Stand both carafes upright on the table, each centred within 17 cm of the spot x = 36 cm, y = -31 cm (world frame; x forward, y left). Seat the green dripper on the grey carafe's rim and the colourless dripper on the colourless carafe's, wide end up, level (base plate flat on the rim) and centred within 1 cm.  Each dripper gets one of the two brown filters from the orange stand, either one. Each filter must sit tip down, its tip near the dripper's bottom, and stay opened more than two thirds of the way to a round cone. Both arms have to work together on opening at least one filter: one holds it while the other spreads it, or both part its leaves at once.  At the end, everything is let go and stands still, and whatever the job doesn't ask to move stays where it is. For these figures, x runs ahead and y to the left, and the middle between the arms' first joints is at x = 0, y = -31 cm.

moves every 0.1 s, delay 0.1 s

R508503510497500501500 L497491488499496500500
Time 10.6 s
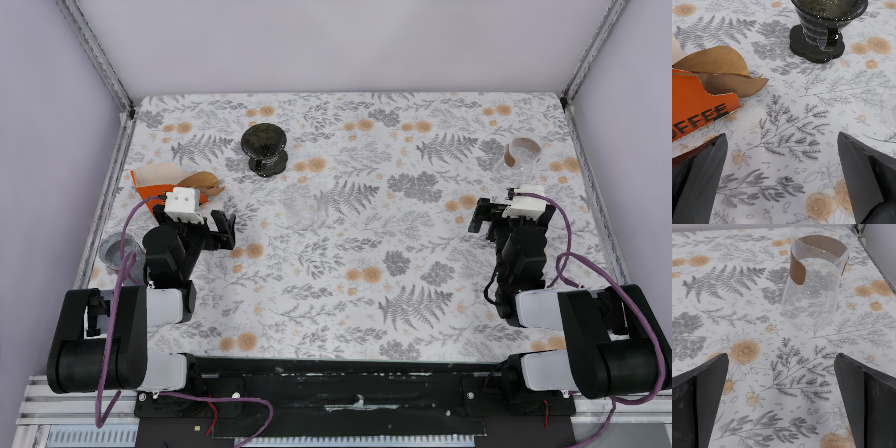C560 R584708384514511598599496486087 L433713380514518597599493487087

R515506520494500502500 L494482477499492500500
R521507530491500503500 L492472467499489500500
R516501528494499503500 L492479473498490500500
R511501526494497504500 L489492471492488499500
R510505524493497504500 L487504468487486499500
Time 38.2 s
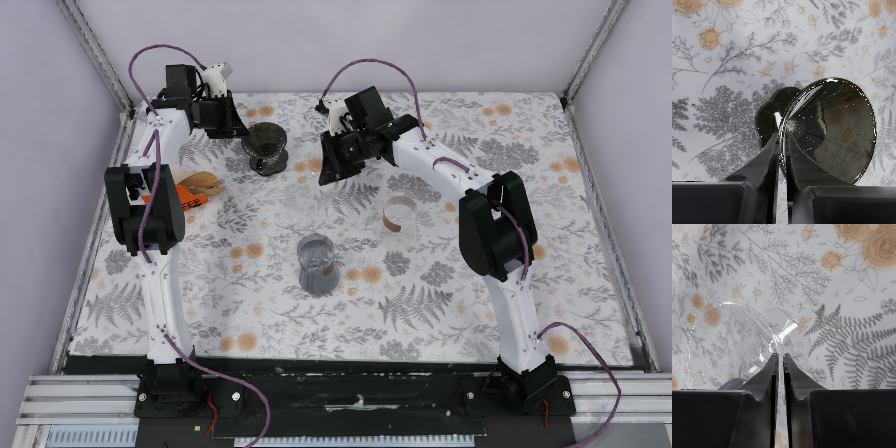C560 R492706398431569523565545562004 L445716436552564556585457470004

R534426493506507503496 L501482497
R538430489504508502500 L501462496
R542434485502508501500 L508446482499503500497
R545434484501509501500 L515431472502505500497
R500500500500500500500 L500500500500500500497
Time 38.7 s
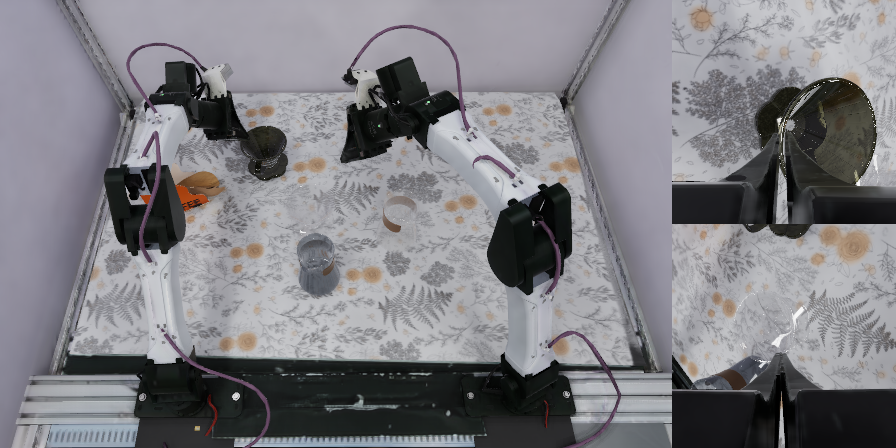C560 R503686398431566530568543559000 L446715431552569550585455473004

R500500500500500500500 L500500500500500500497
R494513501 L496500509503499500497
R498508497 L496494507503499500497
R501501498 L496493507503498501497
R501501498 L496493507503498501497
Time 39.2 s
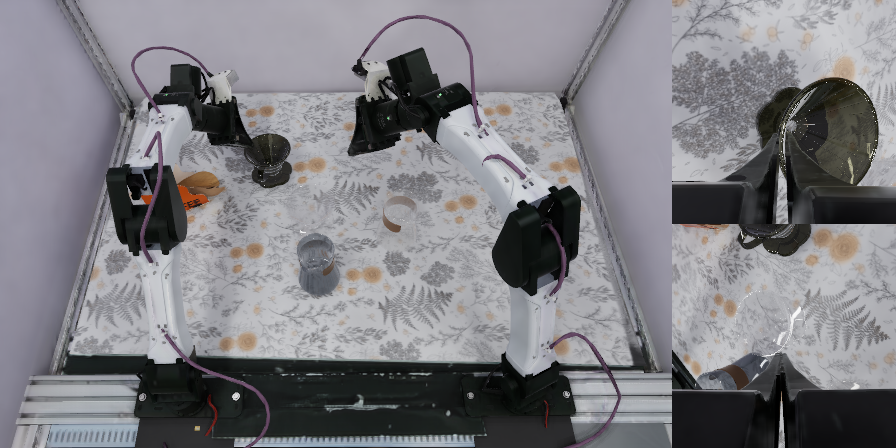C560 R505684399431566532569543559000 L448716428554571546584453473004

R497513496500496500516 L496478507505498501497
R493526494500491500516 L496463507507498501497
R490534493501488500515 L496453507508498501497
R487536495502486500515 L496438507510497501497
R484536497503485501514 L498424510513498500497
R486525498503488501509 L499429511514498499497
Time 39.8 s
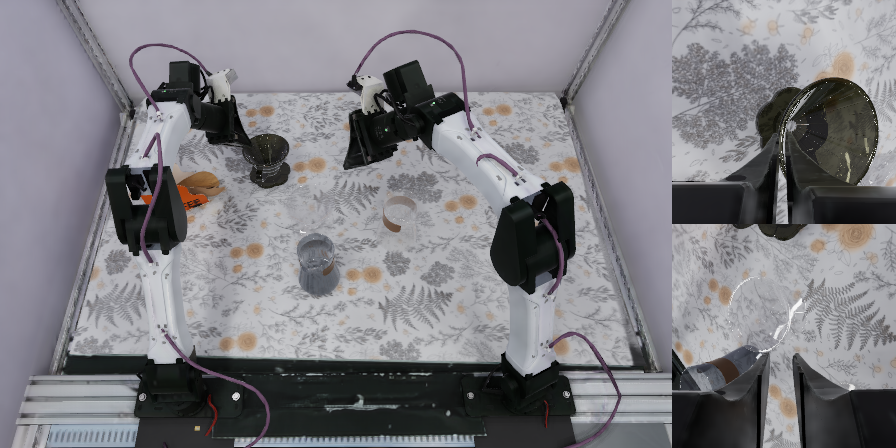C560 R504692396429567524563544564024 L447714427552573544585454475004

R488523497503489501500 L500426509515498499497
R489519497503490502508 L502426501514499498497
R489520497503490502508 L505416494514500498497
R491518497502492501506 L505416498516500498497
R493514497501495500500 L505421500517500498497
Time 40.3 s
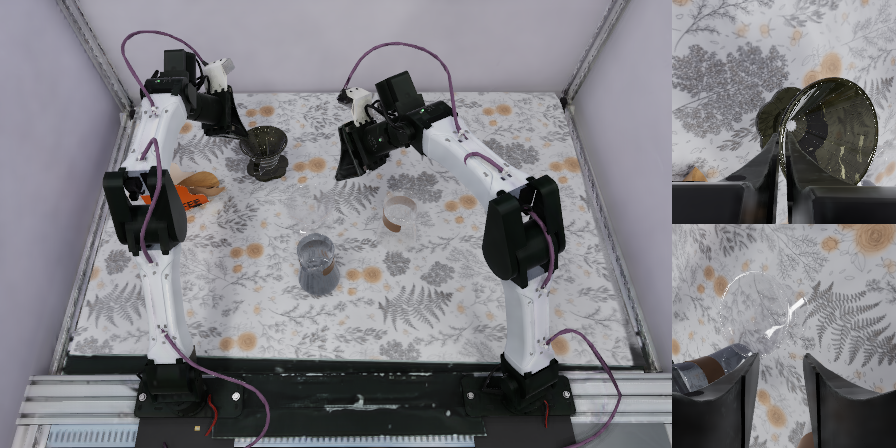C560 R501699396426566517555544571036 L447706427552573545585454475004

R493513497501495500500 L505421499517500498497
R493512497502495501500 L510424488515502498497
R494512497501495501500 L510430489515502498497
R494512497501496501500 L515425481515504498497
R495512497501496500500 L518425475515506498497
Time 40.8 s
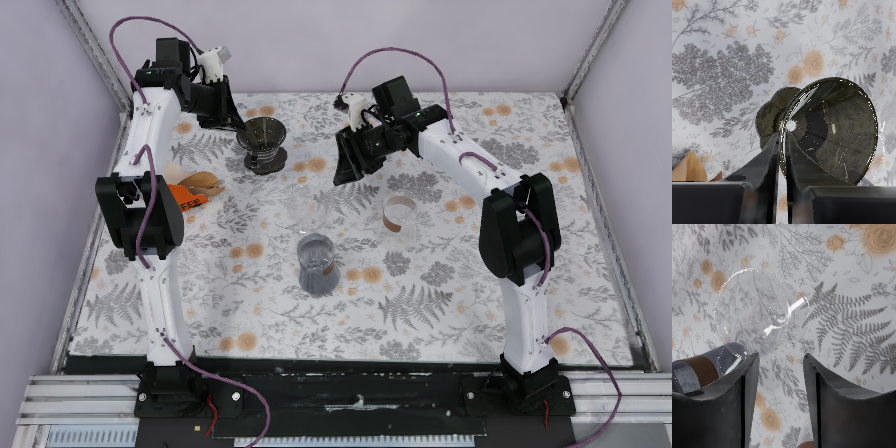C560 R500702395425565514552544574037 L449695423552571548585456472004

R495510497501497500500 L522431467513508497497
R495509497 L524436461512509497497
R496508497 L525438458511510496497
R496508497 L520444470512508496497
R497508497 L520444470512508495497
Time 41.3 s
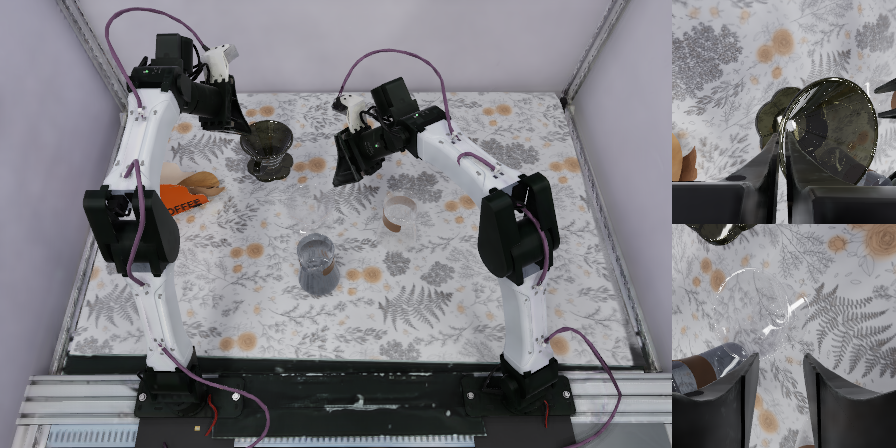C560 R499703395425565513551543575037 L454686412555571545583457466004

R497507497 L521447467511508495497
R498504499 L524446460510509495497
L521448468511508495497
L522448466512508495497
L522452464511508495497
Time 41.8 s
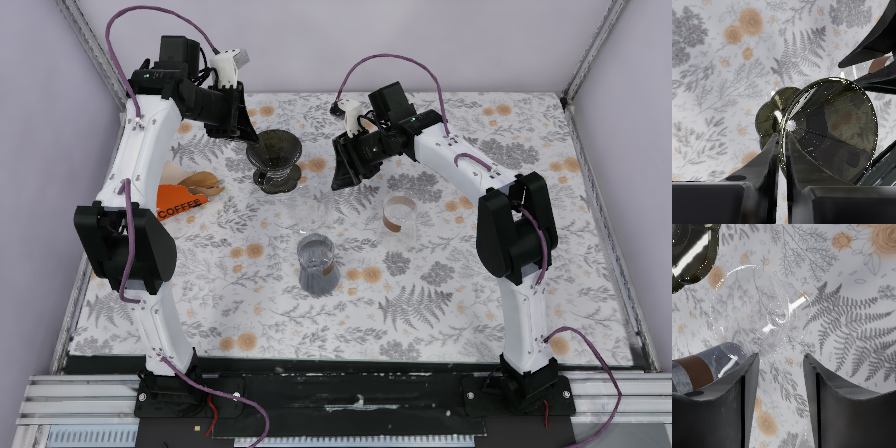C560 R498705394425565512550543575037 L461679401558570541580457459004

L524456457510509495497
L521457467510507495497
L521459466511507494497
L520462464511506494497
L523467457510507494497
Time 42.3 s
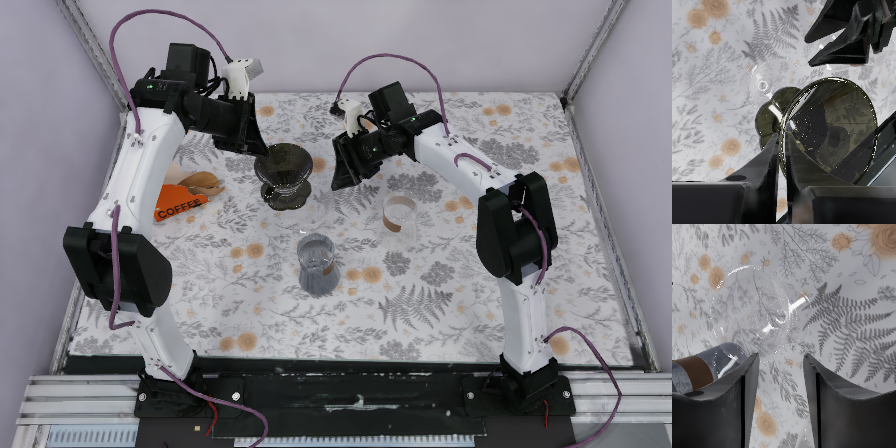C560 R498705394425565512550543575037 L467676387561571535577457453004

L521464469511506494497
L521462472513505493497
L520465472512504493497
L522471465510504493497
L519468472510503493497
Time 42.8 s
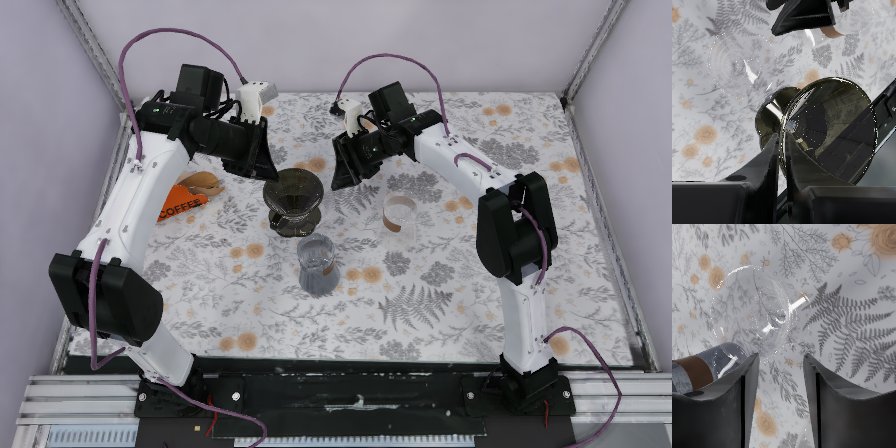C560 R498705394425565512550543575037 L474674375564570530573457447004

L516474480511502493497
L511481488511500494497
L510488490510499494497
L510485493510499494497
L509481499512499494497
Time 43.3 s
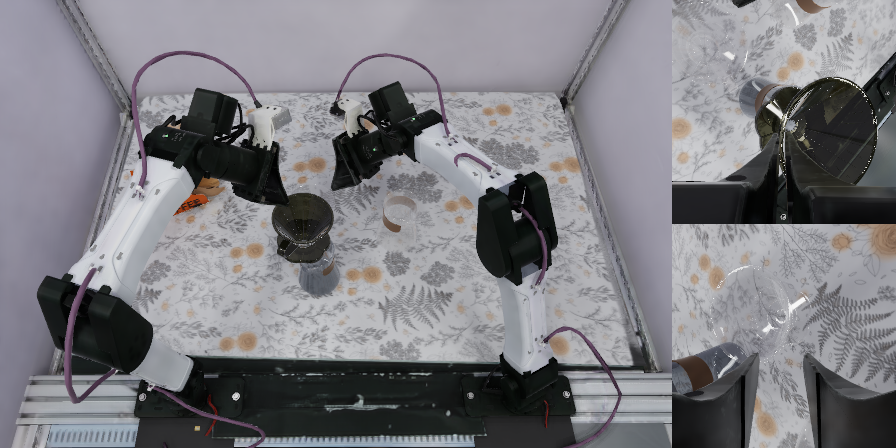C560 R498705394425565512550543575037 L478677364566570526570456444004

L507479504512498493497
L505480506512498494497
L505481506511498494497
L505479506511498494497
L505479506512498493497
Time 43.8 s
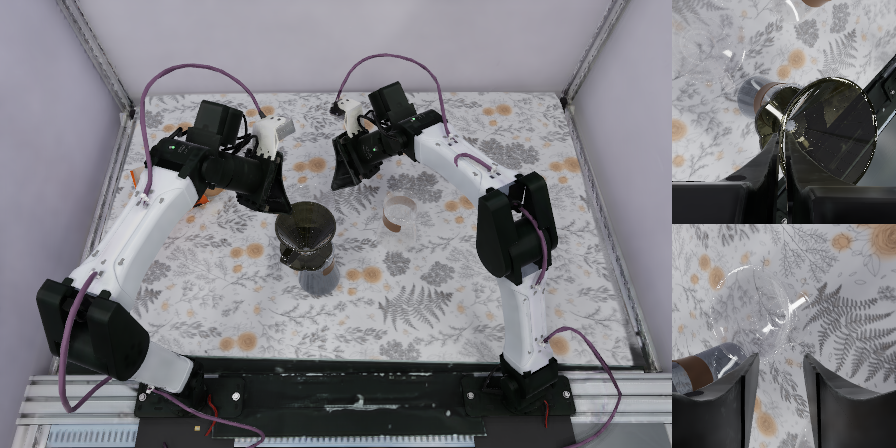C560 R498705394425565512550543575037 L479682363566571526570456443004

L505478506512499493497
L505475506512499493497
L505474506511499494497
L505474506510499494497
L505474505510499494497
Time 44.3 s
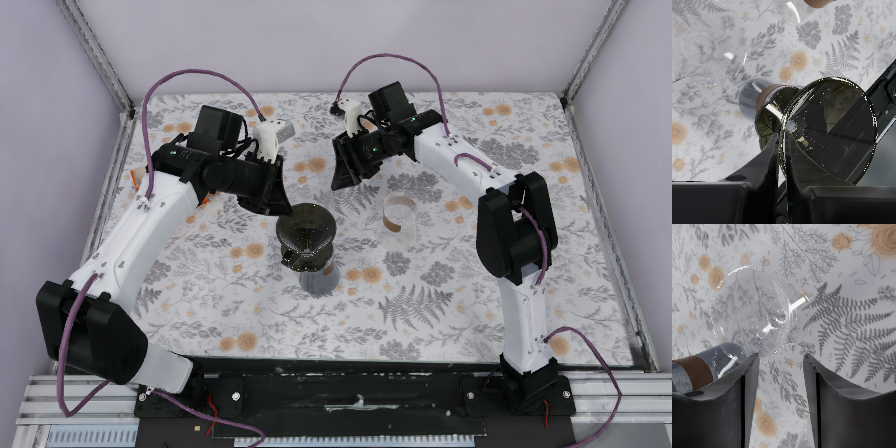C560 R498705394425565512550543575037 L479683363566570527570456443004

L505474505510499494497
L505474505510499494497
L505476505509499494497
L504481503507499495497
L503488503504500497497
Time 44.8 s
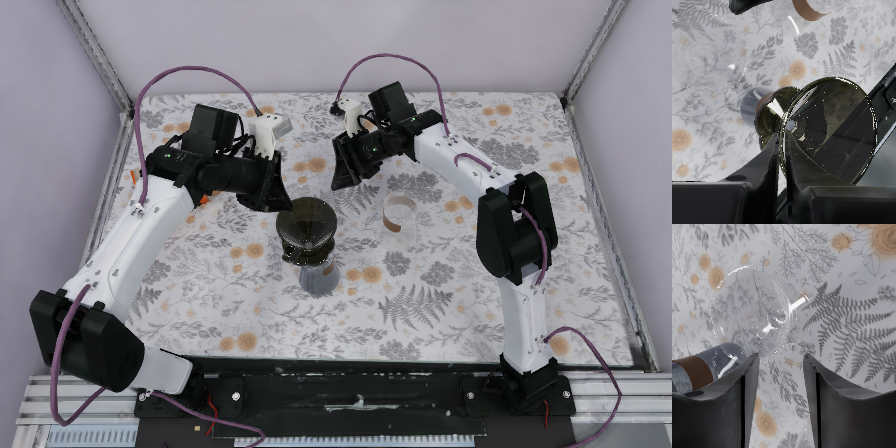C560 R498705394425565512550543575037 L480678364568566533569458441004

L503495502
L502499501
L502499500
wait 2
R492509503 L503507499
R485517505 L505513497499500500497
R483521506 L505516497
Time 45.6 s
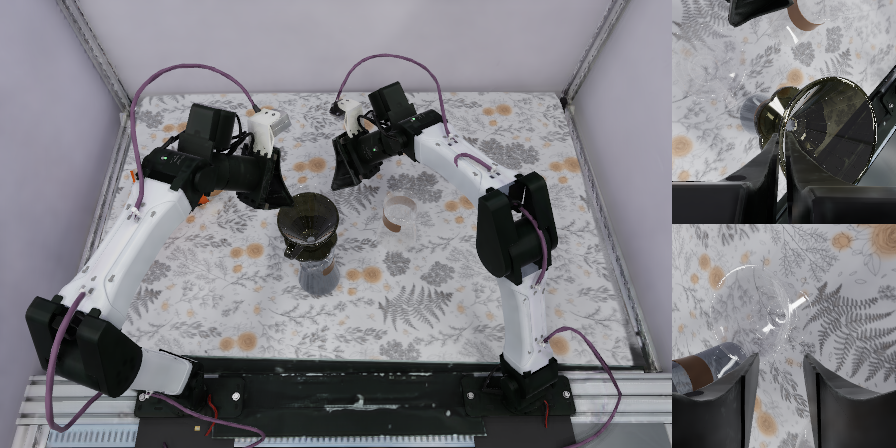C560 R498706395425565512550543575037 L481676365570563535568459439004

R480522507 L503520496
R480517507501500501500 L500517497
R482511509 L499514498
R485508510503502502500 L499512498
R487506508502502501500 L498510498
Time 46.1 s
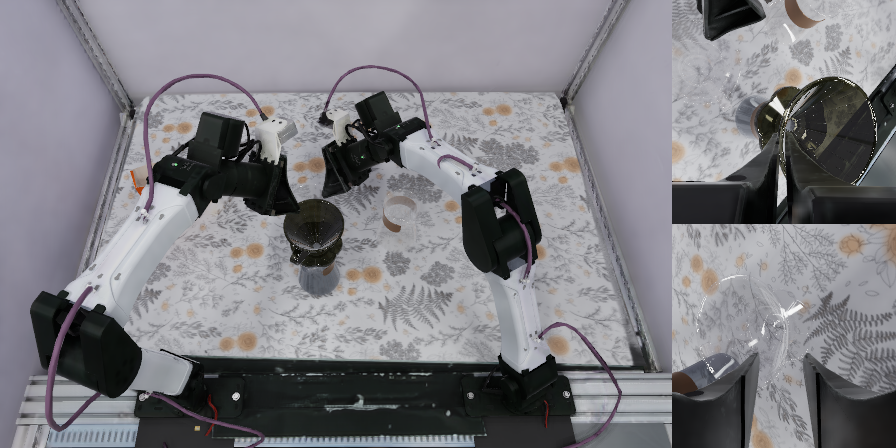C560 R493713395425566509548545576037 L483681364570563533567457439004

R488506508502502501500 L497509498
R488507507 L496509498
R488507506 L496508497
R490507506 L496508497
R490506506502502500500 L496507497
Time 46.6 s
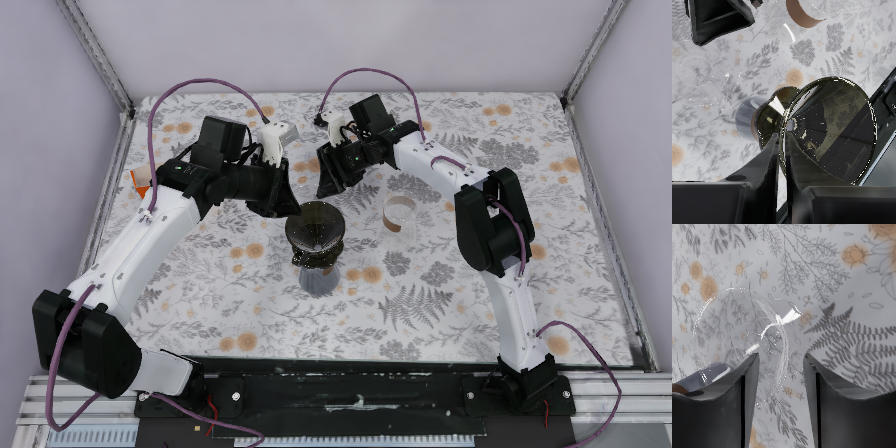C560 R490715395424565509547545576037 L483683364570563533567457439004

R492504507503502500500 L496507497
R494503506503503500500 L496506497
R495502506502503500500 L496506497
R496502506502503500500 L496505497
R496503504 L496505497
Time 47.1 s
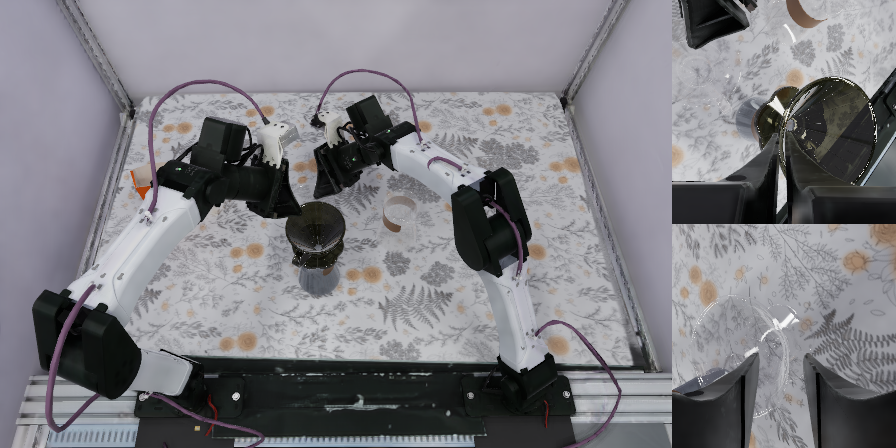C560 R488716396424564509547545576037 L483683364570563533567457439004

R496503504 L496505498
R497503504502502499463 L497504499499499501527
R498503502501501499463 L497503501499499501527
R500504501500500499476 L498503501499499501524
R501503500 L498503501
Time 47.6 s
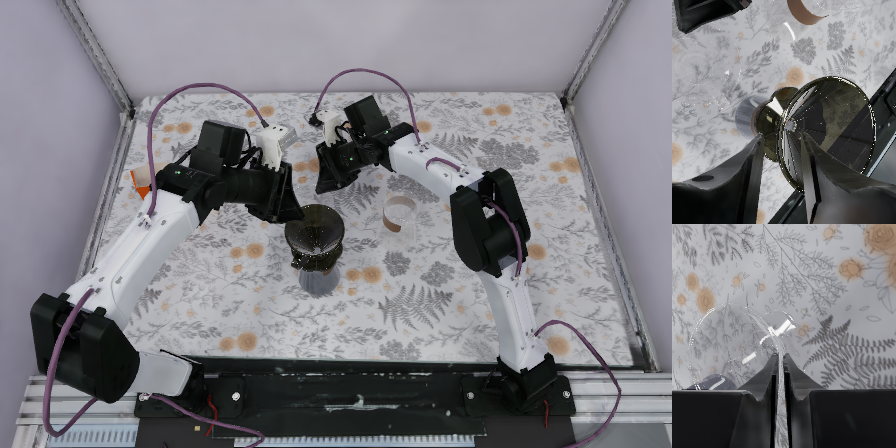C560 R487716397424564512549543576004 L483684363570563534567457439029

R501503500 L498503500
R501502500 L498503500
R501502499 L499502500
R501502499 L499502499
R501502499 L500502499
R501502499 L499502499
R501502499 L500502499
R501502499 L499502499
R501502499 L500502499
R501502499
R501502499
R501502499
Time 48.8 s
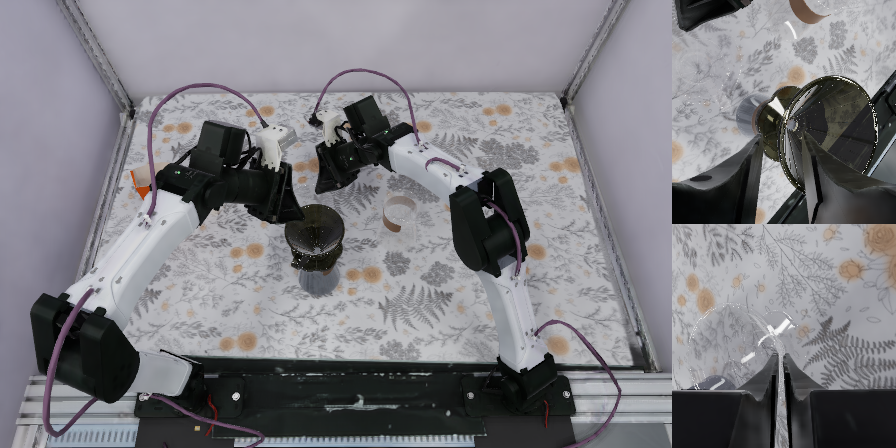C560 R487716397424564512549544576005 L482684363569564534568458440029

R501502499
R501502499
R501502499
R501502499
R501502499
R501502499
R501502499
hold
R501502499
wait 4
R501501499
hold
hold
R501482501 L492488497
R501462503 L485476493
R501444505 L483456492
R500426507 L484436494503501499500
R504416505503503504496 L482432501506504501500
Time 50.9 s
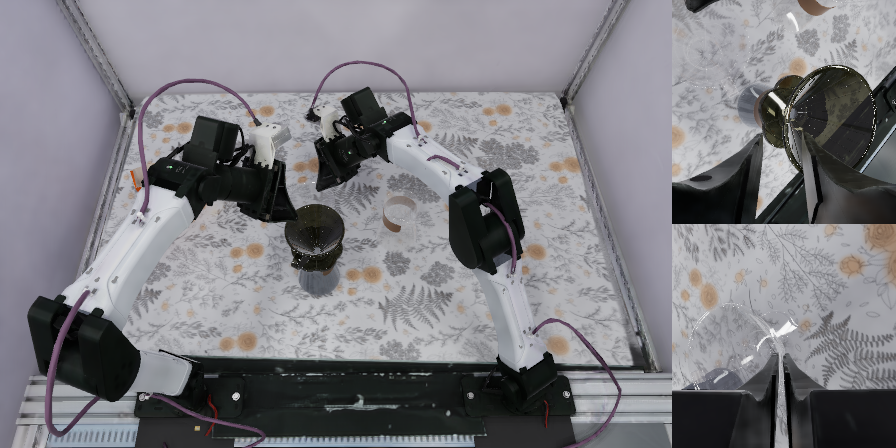C560 R487708398427567509549543576005 L478677363567565534570458443029

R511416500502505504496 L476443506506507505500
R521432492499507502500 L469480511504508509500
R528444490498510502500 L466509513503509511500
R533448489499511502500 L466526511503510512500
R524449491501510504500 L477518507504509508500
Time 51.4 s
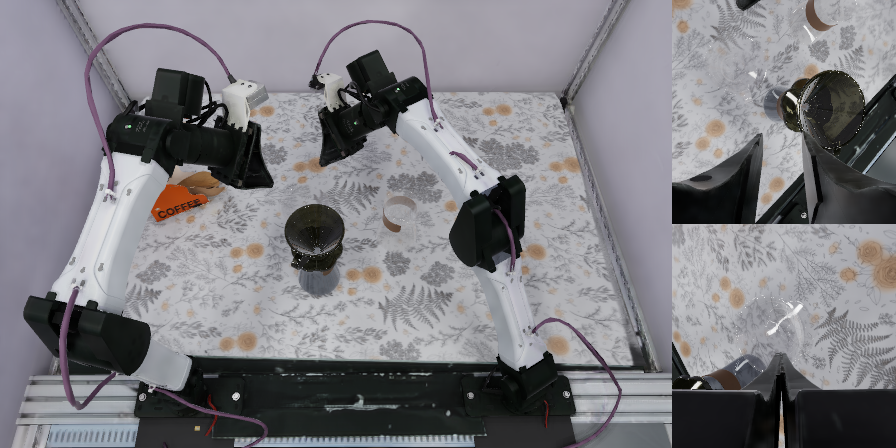C560 R492693398428568511552543574000 L469665369564568537571468438029

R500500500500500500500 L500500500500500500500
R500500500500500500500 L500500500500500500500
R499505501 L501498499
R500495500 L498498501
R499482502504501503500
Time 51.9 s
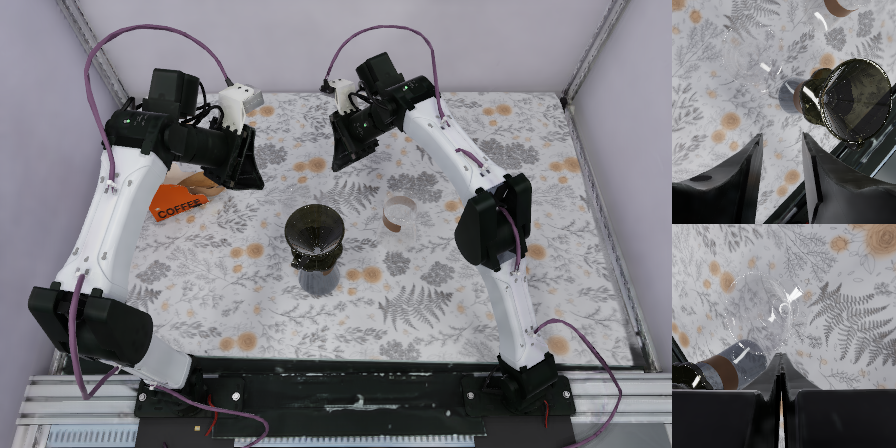C560 R497696397431572509556545569000 L466669370562570536571470436029

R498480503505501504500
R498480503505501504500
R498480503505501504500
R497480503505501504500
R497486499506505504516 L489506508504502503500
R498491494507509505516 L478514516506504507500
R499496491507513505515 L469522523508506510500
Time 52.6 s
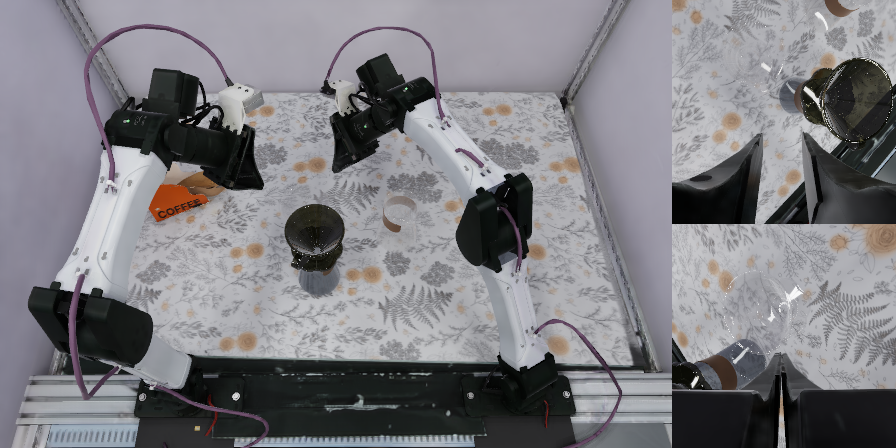C560 R498698395432573510558545568014 L464669371561570537571473435029

R494490498508510506500 L475521519506505509500
R489490504509510506514 L475523519507507510496
R489494505509511506513 L473522520509508510500
R494503499506512504509 L467524526510508512500
R494498500505510504500 L473521521508506509500
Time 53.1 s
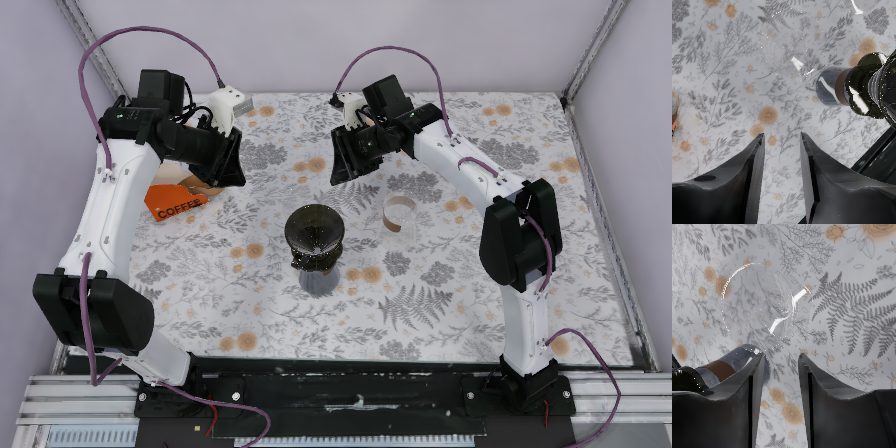C560 R498700392432571520564543564029 L455676377556574538569484430027

R493491504507509505508 L474522522508507510500
R493490505507509505508 L473522522509508510500
R495494500506509504506 L467524526510508512500
R494493501505507503500 L474520521508506509500
R493492502504505503500 L473522521508507510500
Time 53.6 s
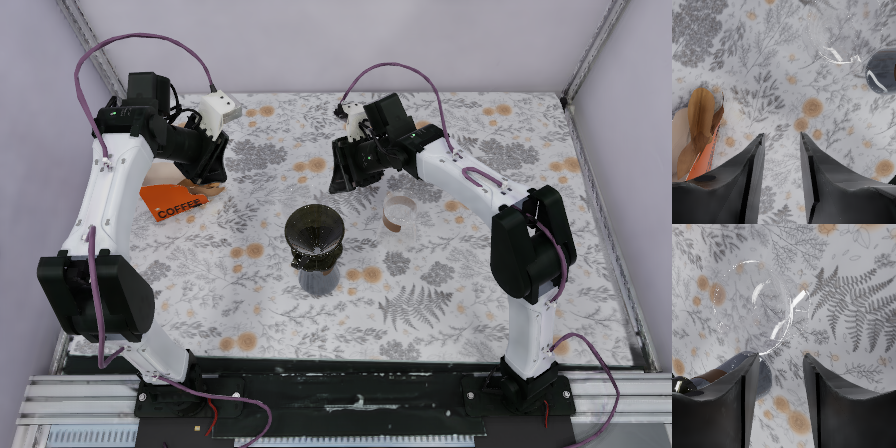C560 R498703389434569529569542559036 L443685385549577540565498424026

R494491504504504503500 L473521522509508511500
R496493502503504503500 L466525526510508512500
R497493501503504503500 L473521520507506510500
R496491501503503503500 L473521520508506510495
R495490502503502503500 L474519520508507510495
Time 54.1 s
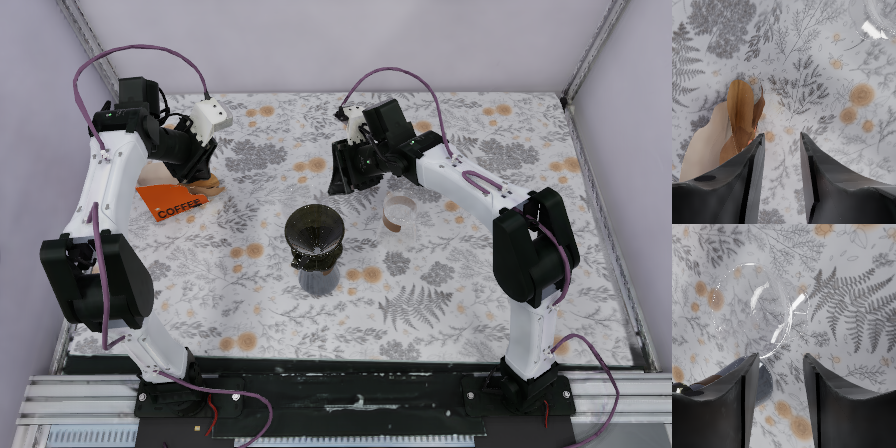C560 R498703390434568532571542557036 L434692392543579543559511420025

R495490502503502503500 L473519521509507510500
R495491501502501502500 L475519519507505509500
R496492501502501502500 L479517516506505508500
R497494501 L483513513505505507500
R499496502 L484511512505504506500
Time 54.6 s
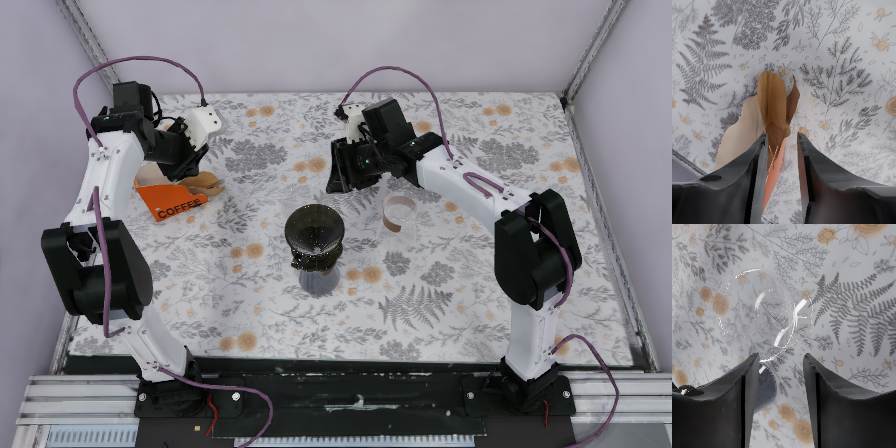C560 R497701390433566533570542558036 L427697397539580546553522418022

L485511510503503505500
L487510508503502504500
L489510506502502503500
L490509506502502503500
L490509506502501503500
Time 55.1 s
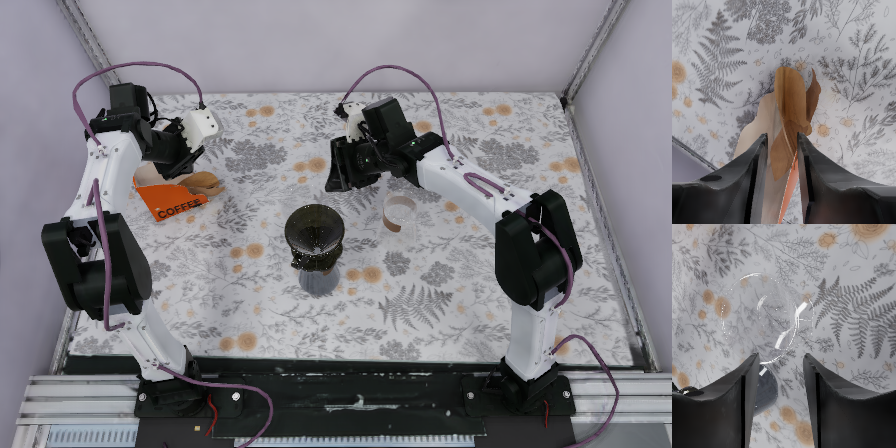C560 R497700390433566534570542557036 L422699400537579548548528417022

L490510505501501503500
L492508504
L493507502
L495506501
L495504501
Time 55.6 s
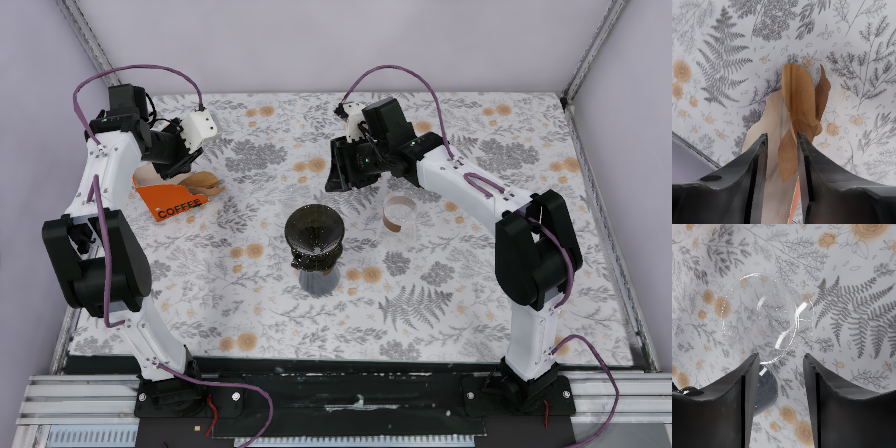C560 R497700390433566534570542557036 L421700401536580549547530417022

L496504501
L496504500
L496504500
L497503500
L499503499
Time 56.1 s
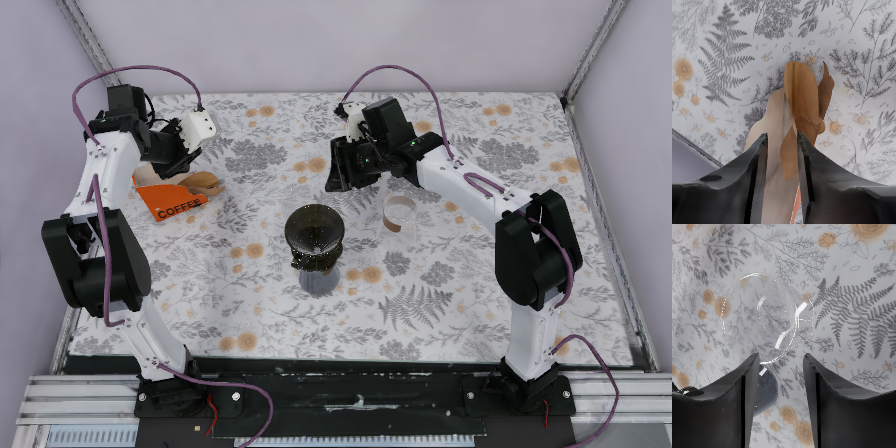C560 R497700390433566534570542557036 L420701402535580549547530417022

L500502500
hold
hold
hold
hold
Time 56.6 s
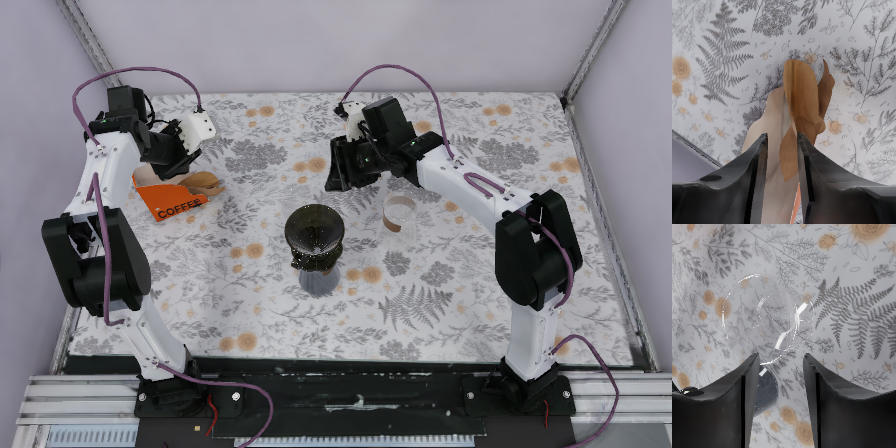C560 R497700390433565534570542558036 L420702402535580548547530417022

hold
R497513500498500499500
R494525501497499498500
R491534503496499498500
R488543504495499498500
R489539503496499498500
R486534504497499499500
R485527505
R485524506
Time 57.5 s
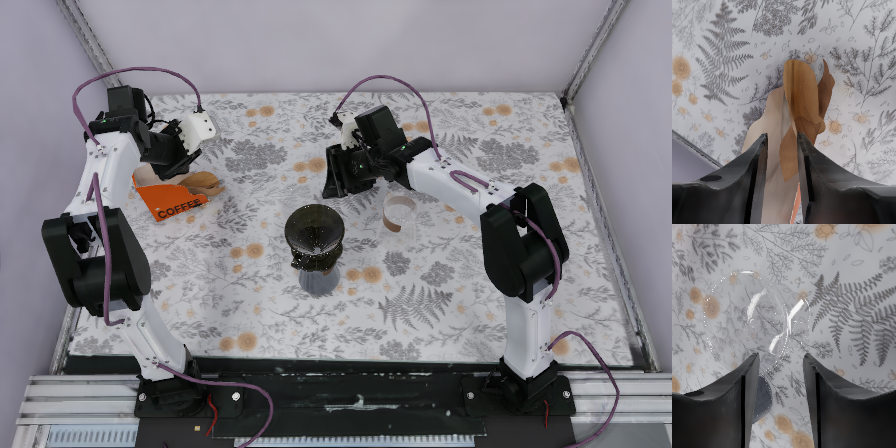C560 R495709391434568531571543556036 L420702402535580548547530417022

R485524507
R487522507
R487520507
R489518506
R489519505
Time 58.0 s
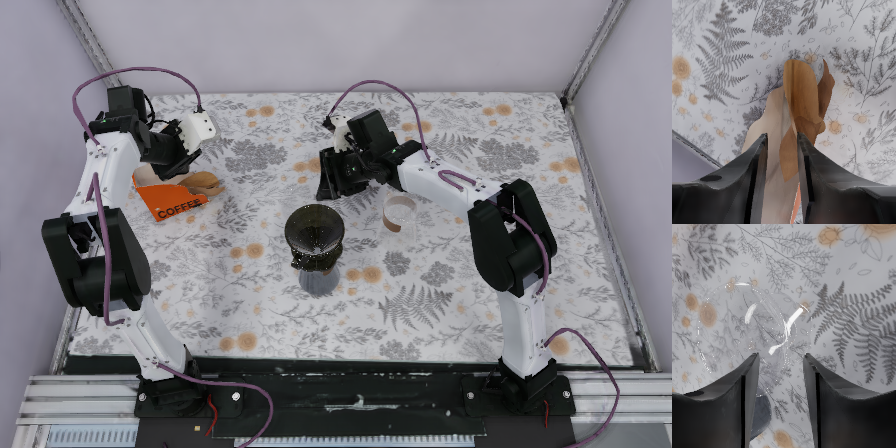C560 R491713392433568531570543557036 L420702402535580548547530417022

R489519505
R490519505
R491519504
R492518504
R493516503
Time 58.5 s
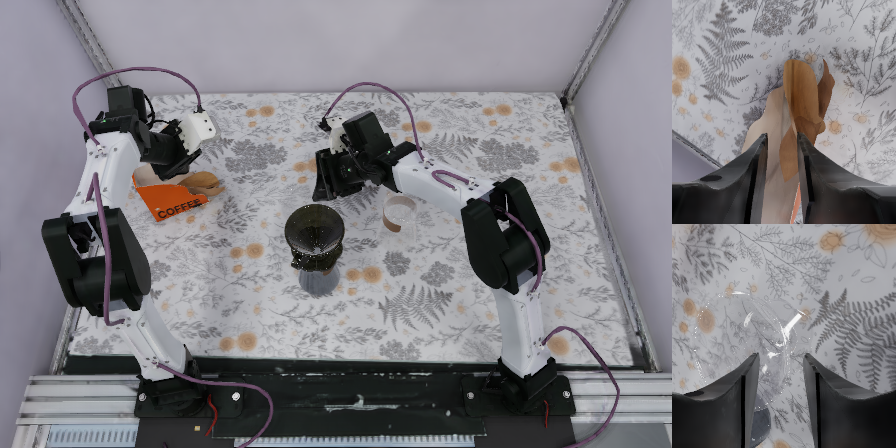C560 R489715393433568531570543557036 L420702402535580548547530417022

R494515503
R494515502
R494514502
R495515501
R496513501
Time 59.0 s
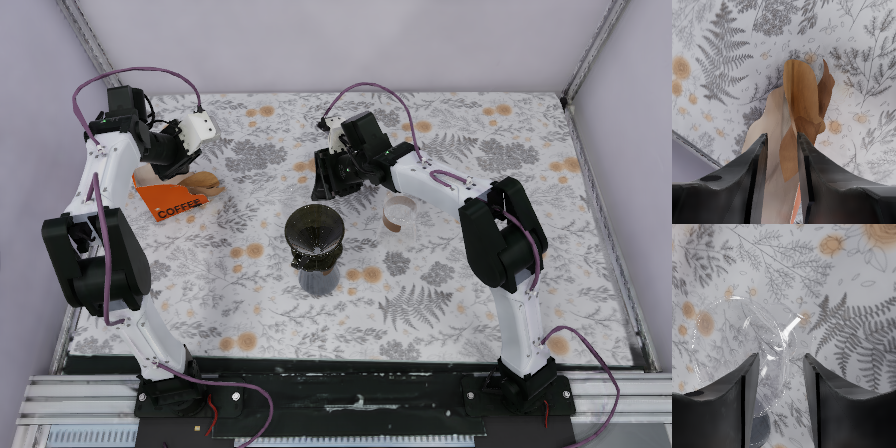C560 R488716394433568531570543557036 L420702402535580548547530417022

R498509500499500499463
R499503500500500500463
R500500500500500500476
hold
hold
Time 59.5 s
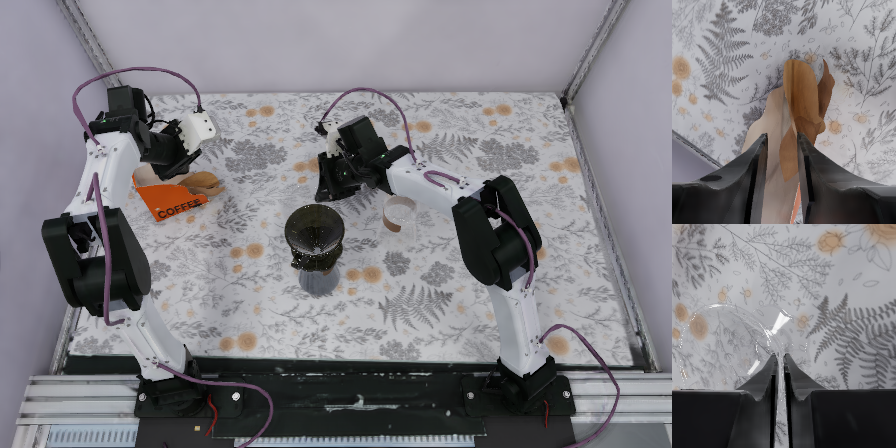C560 R488719394434569531571543556005 L420702402535580548547530417022

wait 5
R500492499
R500486500
R500475501500501500496
R501466503
R503457507500503500496
R505452510500505500496
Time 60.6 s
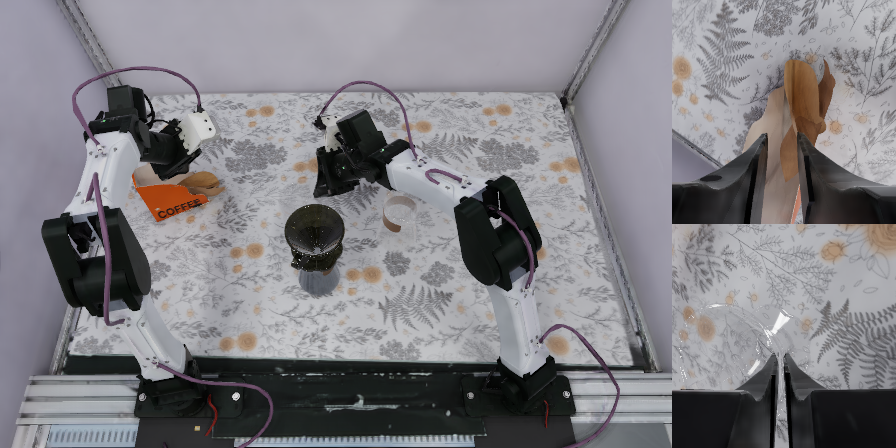C560 R486713396434568531571543556005 L420701402535580549547530417022

R509448512499507499496
R514449512498508499496
R522452509497509498496
R530459507495511497496
R540464504494512496496
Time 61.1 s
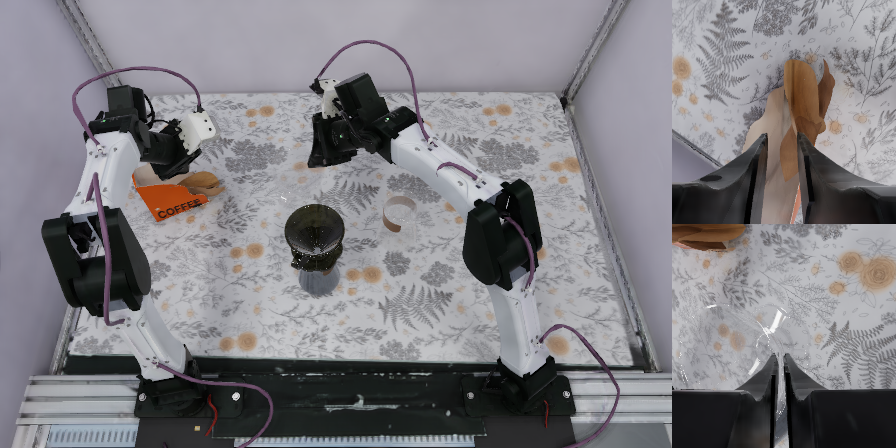C560 R487692401434565537572543555005 L420701402535580549547530417022

R545462501494512497496
R549459497496512498496
R551453494497512499496
R552449488499510500496
R551447484501509501496
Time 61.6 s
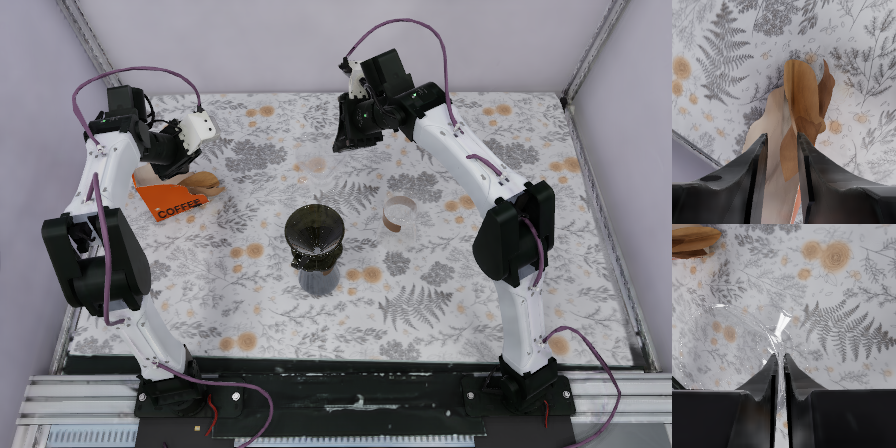C560 R500686403441570540579543544005 L420701402535580549547530417022

R542456484502507501496
R541468478501505501496
R542483474
R537493475
R539492475
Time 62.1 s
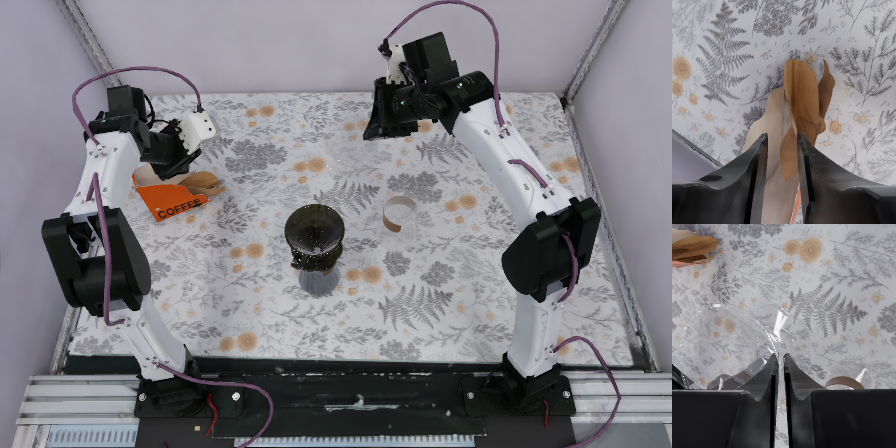C560 R515674400443569546582543538005 L420701402535580549547530417022

R539489473
R534490473
R536488473503498501496
R534488474503497501496
R532493474502497501496
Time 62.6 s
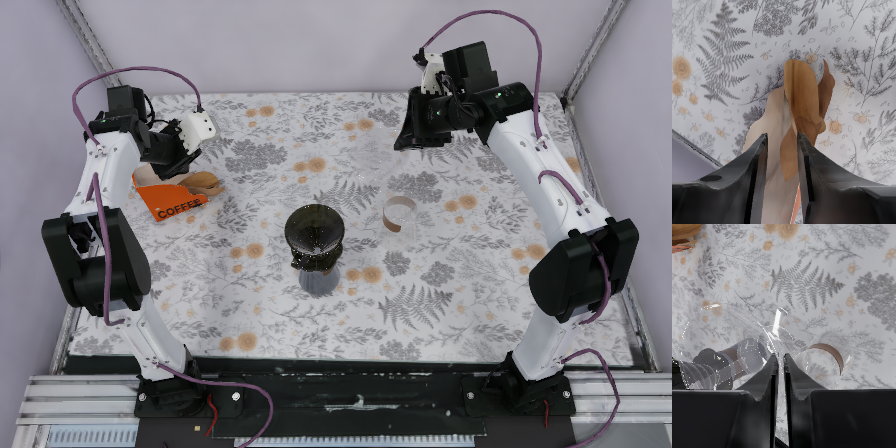C560 R528674393445570546583543535005 L420701402535580549547530417022

R526498478502497501496
R519504480501497501496
R514508483501497501496
R510506488502497501496
R507503493503498501496
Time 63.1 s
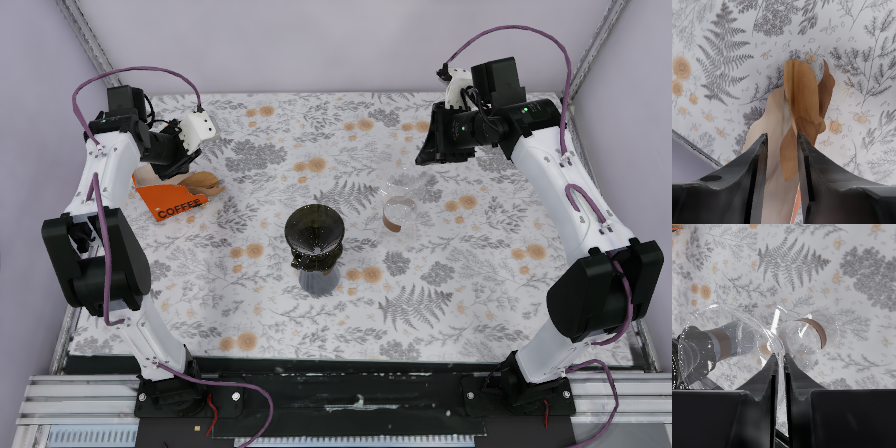C560 R537677388445571544583543535005 L420701402535580549547530417022

R504500495504498502496
R503500495504498502496
R502500495504498502496
R503498496504499502496
R503497497504499502496
